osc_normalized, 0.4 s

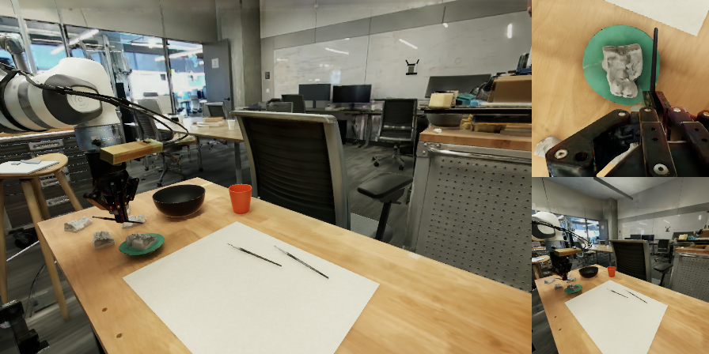R 428 178 106, 2 -7 -100, -94 -35 0, 4. Camera 240 -468 387, 70 64 -31, 67 -74 -2

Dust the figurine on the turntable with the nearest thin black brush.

[-0.002, -0.001, 0.004, 0.000, 0.000, 0.000, 0.99]
